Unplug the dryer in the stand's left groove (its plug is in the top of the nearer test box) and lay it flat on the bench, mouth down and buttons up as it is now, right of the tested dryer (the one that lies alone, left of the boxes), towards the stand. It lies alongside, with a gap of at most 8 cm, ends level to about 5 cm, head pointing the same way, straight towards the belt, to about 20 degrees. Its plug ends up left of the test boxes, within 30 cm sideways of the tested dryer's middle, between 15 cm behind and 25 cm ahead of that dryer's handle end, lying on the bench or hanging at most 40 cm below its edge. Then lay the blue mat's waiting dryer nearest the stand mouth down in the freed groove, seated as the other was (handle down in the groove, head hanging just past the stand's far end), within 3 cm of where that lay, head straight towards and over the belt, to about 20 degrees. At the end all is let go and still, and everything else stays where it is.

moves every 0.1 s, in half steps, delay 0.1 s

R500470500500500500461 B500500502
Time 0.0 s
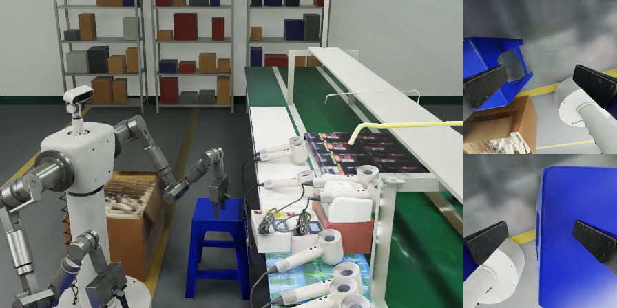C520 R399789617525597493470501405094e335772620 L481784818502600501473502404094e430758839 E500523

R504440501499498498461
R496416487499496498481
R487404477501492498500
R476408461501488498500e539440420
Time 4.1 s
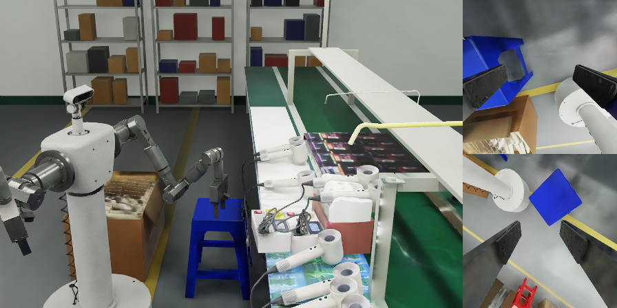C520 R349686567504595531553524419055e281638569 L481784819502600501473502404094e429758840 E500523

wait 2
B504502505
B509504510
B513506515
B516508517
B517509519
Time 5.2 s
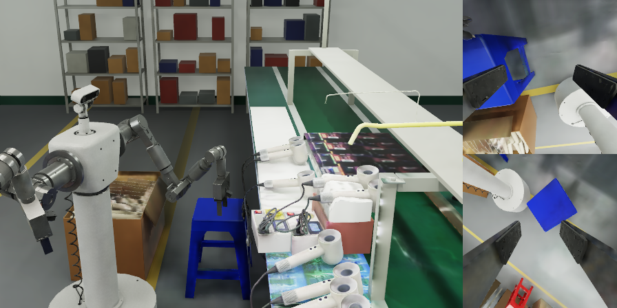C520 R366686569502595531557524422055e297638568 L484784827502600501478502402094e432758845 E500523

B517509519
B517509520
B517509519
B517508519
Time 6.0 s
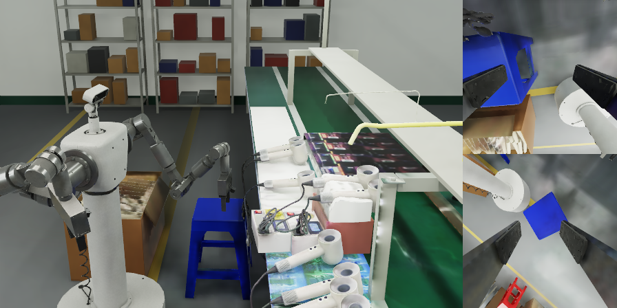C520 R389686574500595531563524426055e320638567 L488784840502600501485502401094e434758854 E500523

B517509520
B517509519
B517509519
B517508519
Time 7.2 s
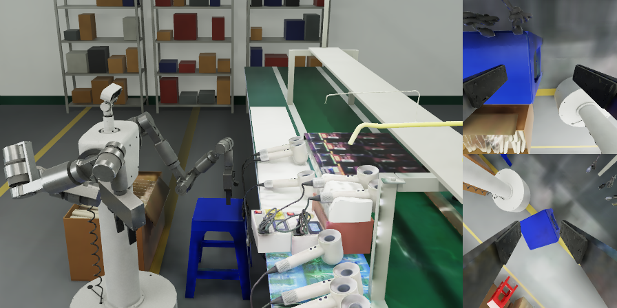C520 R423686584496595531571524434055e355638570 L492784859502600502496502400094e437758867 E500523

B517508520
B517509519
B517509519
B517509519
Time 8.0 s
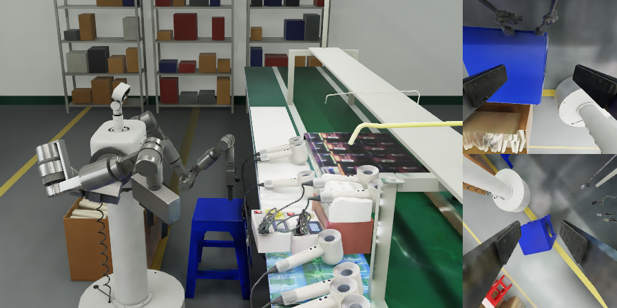C520 R444686593494595530575524439055e378638574 L493784872502600502504502400094e438758876 E500523

B517508520
B517509520
B517509519
B517509519
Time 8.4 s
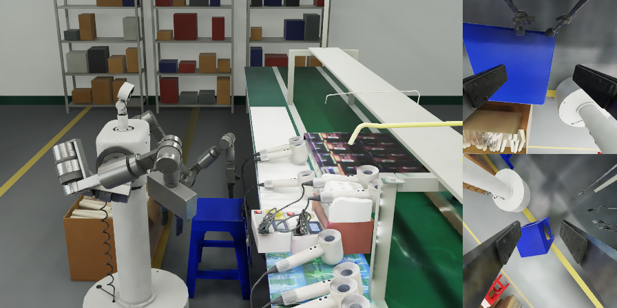C520 R455686597493595530578524442055e390638576 L493784879501600502508502400094e438758881 E500523

B517509519
B517508519
B517508519
B517508519
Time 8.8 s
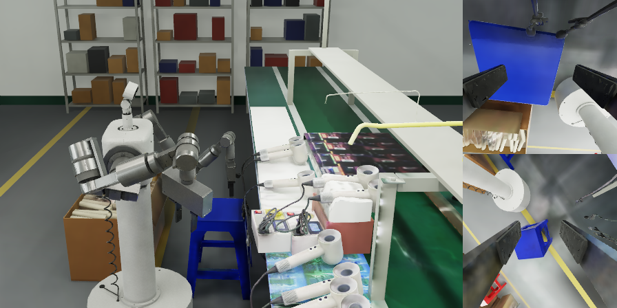C520 R466686603492595530580524445055e401638579 L493784886501600502511502401094e438758885 E500523

B517508520
B517508520
B517509520
B517509519
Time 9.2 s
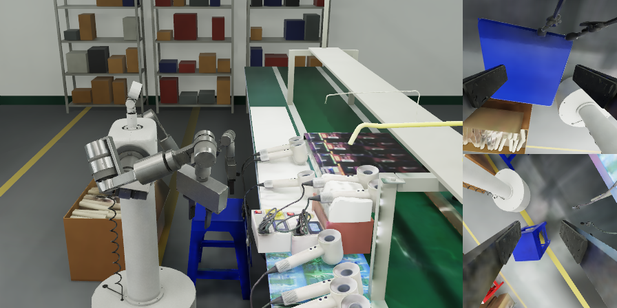C520 R476686608491595529582524448055e412638583 L493784892501600502515502401094e438758890 E500523

B517509519
B517508519
B517508519
B517508519
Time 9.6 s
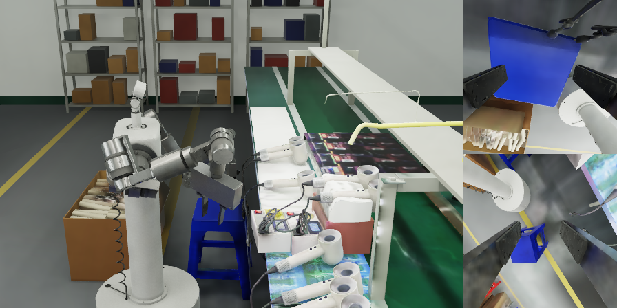C520 R486686615490595529584524451055e423638586 L493784899501600502519502402094e437758895 E500523

B517508519
B517508519
B517508520
B517508520
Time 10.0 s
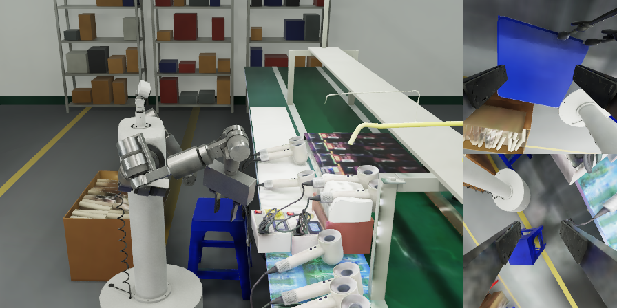C520 R496686621489595529585524454055e434638590 L492784905501600502522502402094e437758899 E500523

B517509520
B517509519
B517509519
B518508519
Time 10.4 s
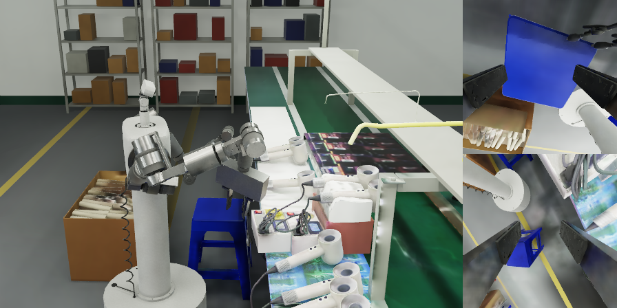C520 R505686628488595528587524457055e445638595 L491784912501600502526502403094e436758903 E500523

B518508519
B518508519
B517508519
B517508519
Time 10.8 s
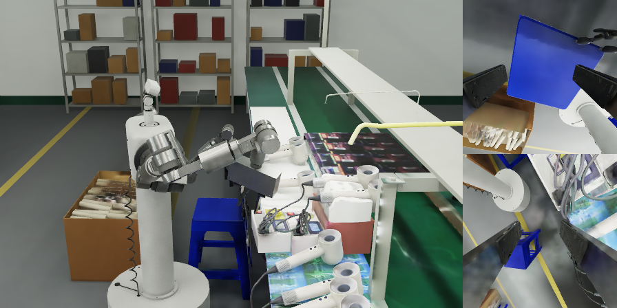C520 R515686635487595528589524460055e456638600 L490784918501600502529502404094e436758908 E500523

B517508520
B517508520
B517508520
B517508519
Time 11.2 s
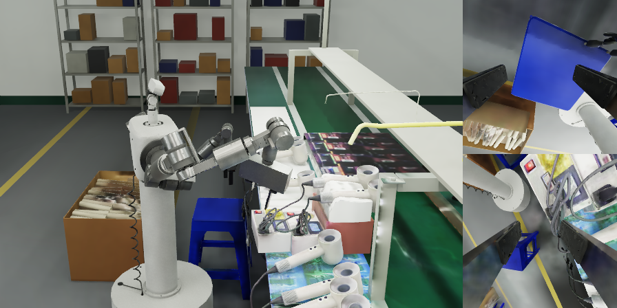C520 R524686643485595527590524464055e466638605 L489784924501600502533502406094e435758912 E500523

B513506514
B508504509
hold
hold
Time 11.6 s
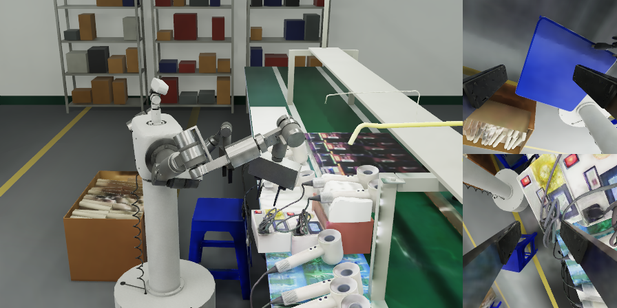C520 R531686649485595527591524466055e474638610 L487784929501600502536502407094e434758915 E500523

hold
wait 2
R501552496497498503500e503520491
R500648489491494507500e506560472
R491664488491492507500e503568469
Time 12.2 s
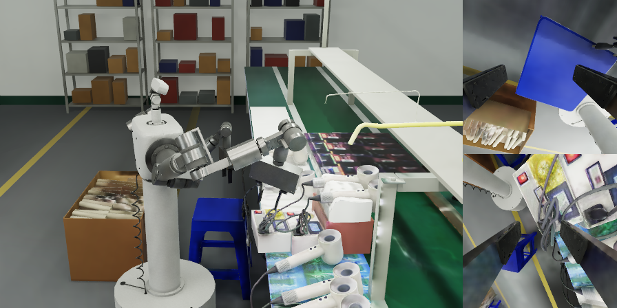C520 R531695649483595524591525467055e475640609 L487784930501600502536502407094e433758916 E500523

R491580495497496503500e499536485
R496514500
hold
hold
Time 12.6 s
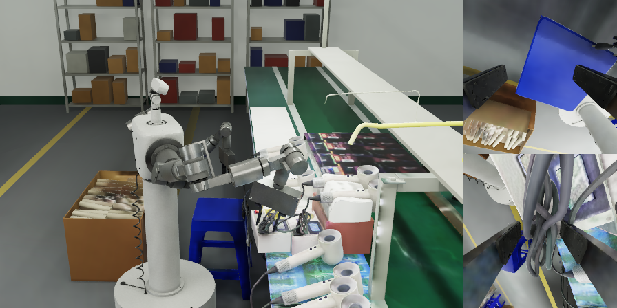C520 R530711647480596521591526469055e475648606 L487784930501600502536502407094e433758916 E500523

hold
R500500500500500500460
R500502500500500500460
R500502500500500500465
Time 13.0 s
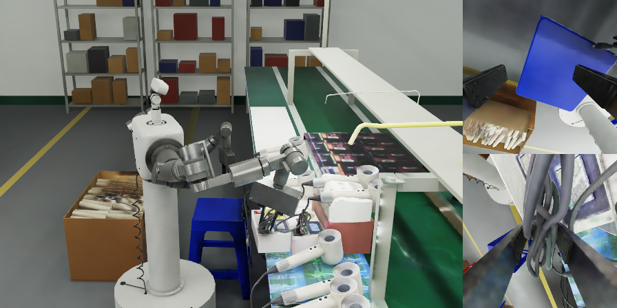C520 R530711647479596521591526469034e475648606 L487784930501600502536502407094e433758916 E500523

R500500500500500500468
R500500500500500500468
R500500500500500500468
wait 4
R500496500
R500492500
R500492500
R500492500
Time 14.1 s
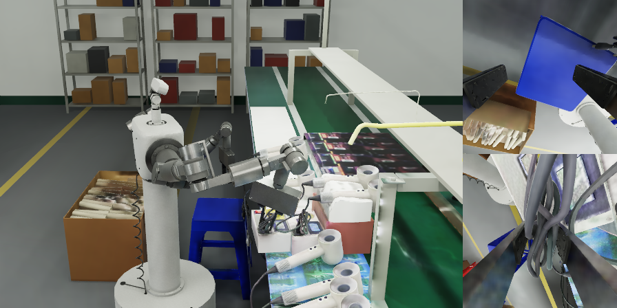C520 R530711647479596521591526469033e475647606 L487784930501600502536502407094e433758916 E500523

R500490500
R502490501
R502490501
R500492500
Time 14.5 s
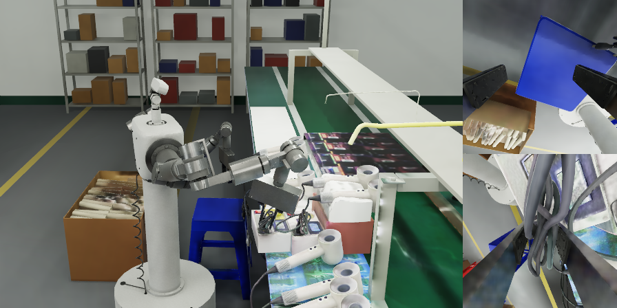C520 R530709647479596521591526469033e475646606 L487784930501600502536502407094e433758916 E500523

R500484500
R500478500
R499458508500506500490
R496440516500512500490
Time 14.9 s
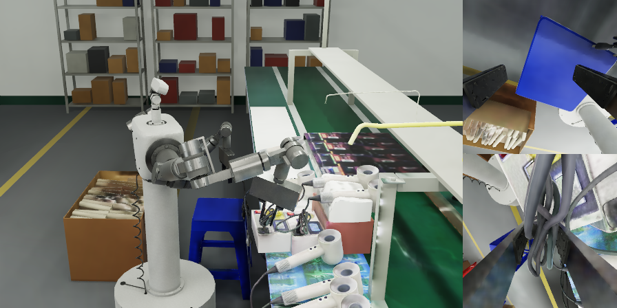C520 R530705647480596521591526468033e475645607 L487784930501600502536502407094e433758916 E500523

R494448528500524500490
R493462536499534497490
R492468540499536497490
R492470540499536497490
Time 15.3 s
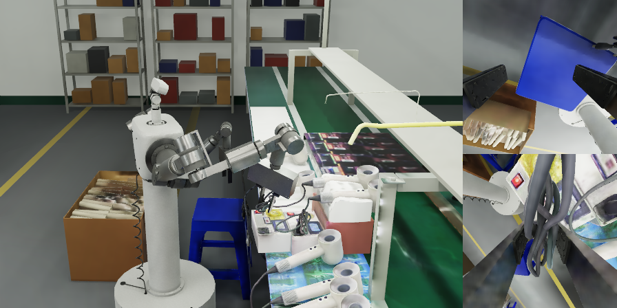C520 R529694654485596524582525449032e473640608 L487784930501600502536502407094e433758916 E500523

R492470540499534497490
R492470540499534497490
R491472537498536499490
R491472537498536499490
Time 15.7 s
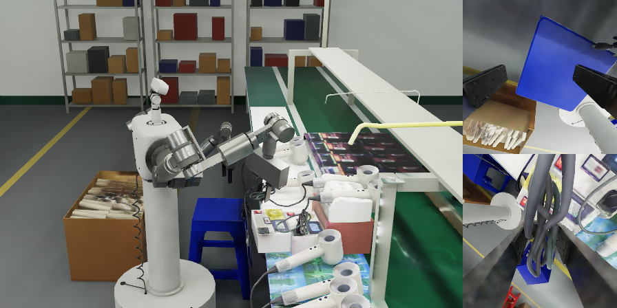C520 R527688662494596526565523428032e468636609 L487784930501600502536502407094e433758916 E500523

R492472540499536497490
R492470540499536497490
R493472538499534497490
R493472538499534497490
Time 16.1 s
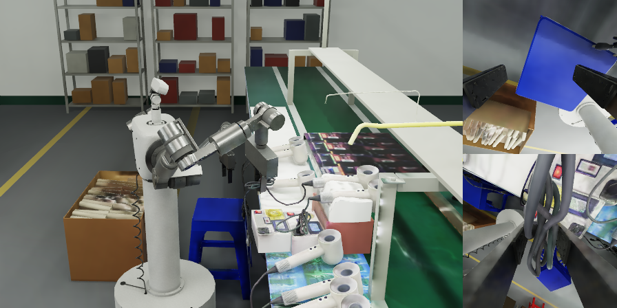C520 R525682671503597525542522412032e464630611 L487784930501600502536502407094e433758916 E500523

R493478530498526499490
R495484519498518499490
R497492509502544507490
R499498502506570517490
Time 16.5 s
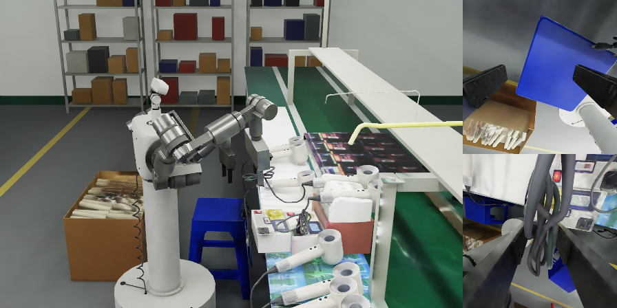C520 R524678677508597523520521404032e460624615 L487784930501600502536502407094e433758916 E500523

R500500500508576520490
R500500500506576519490
R498498499503542510490
R498498499500508500490
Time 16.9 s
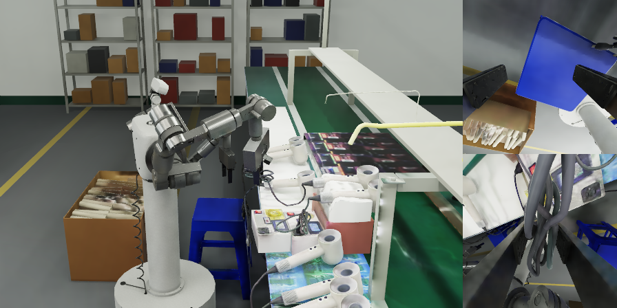C520 R524678677508597523465524409032e456618618 L487784930501600502536502407094e433758916 E500523

hold
Re508506496
Re508506496
hold
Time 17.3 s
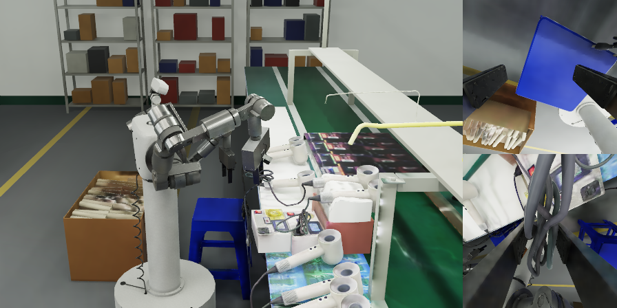C520 R524678677509597523464525410032e455618618 L487784930501600502536502407094e433758916 E500523

hold
R507506505497500501490e511496504
R524518515492504499490e528484517
R545536527484510498490e550472533
R563554544480512497490e573464550
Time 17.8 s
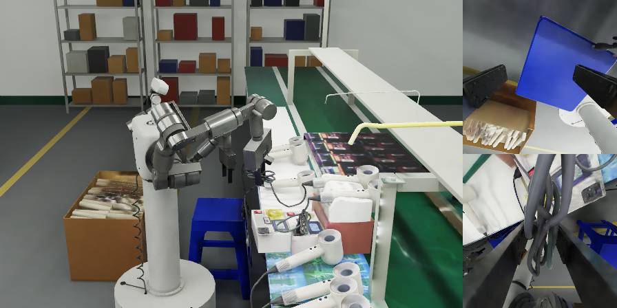C520 R527681679510598519461521410032e459616621 L487784930501600502536502407094e434758916 E500523

R571572562479510494490e592464563
R572588577479504494490e609470576
R564602594483500494490e620482584
R551612606488496493490e622498585
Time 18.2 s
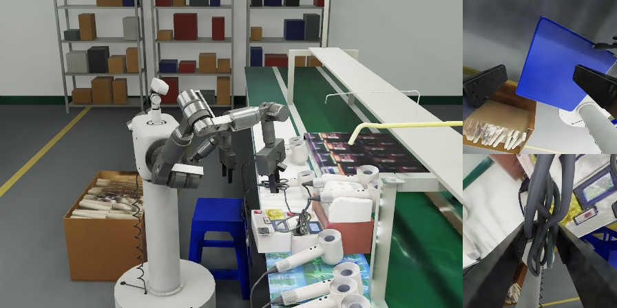C520 R542697694515599503456510411032e479610635 L487784930501600502536502407094e434758916 E500523

R533616614495492496490e620514584
R512610613501490498490e608526578
R495596600504492501490e590530567
R487576581505492504490e568530553
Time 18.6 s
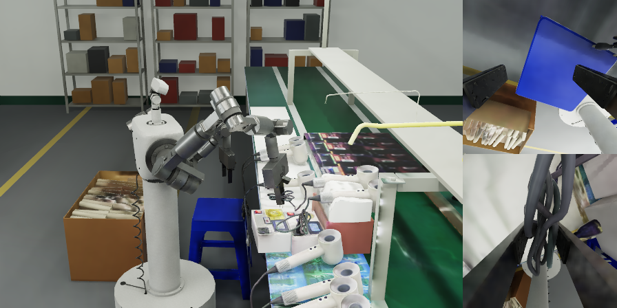C520 R548721718518598501460508409032e502612652 L487784930501600502536502407094e433758916 E500523

R491544548504494501490e540520530
R496516518e516510510
R499502504
hold
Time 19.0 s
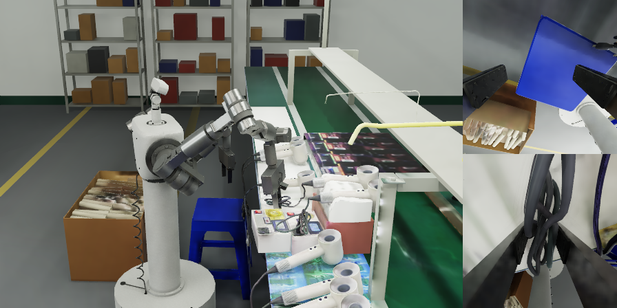C520 R547730726517599504463510408032e511616659 L487784930501600502536502407094e433758916 E500523

hold
hold
R502500501500500500520
R500500500500500500520
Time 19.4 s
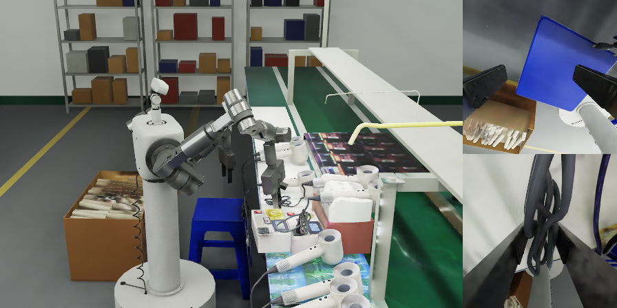C520 R547729727517599504463510407035e511616659 L487784930501600502536502407094e433758916 E500523

R500498500500500500513
hold
hold
hold
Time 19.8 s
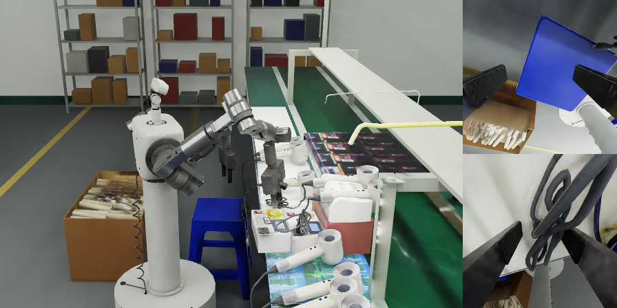C520 R547729727517598504464510407052e511616658 L487784930501600502536502407094e433758916 E500523

R500472500
R500444500
R505418498
R511402493499500497500
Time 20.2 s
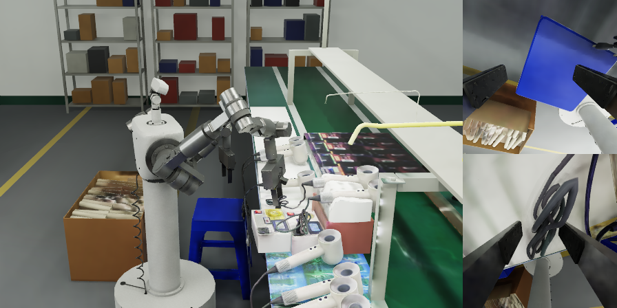C520 R547721727517599504464509407052e508614657 L487784930501600502536502407094e433758916 E500523

R525404484497496497500
R535408475495492496500
R547420466494492493500
R558428459495490492500
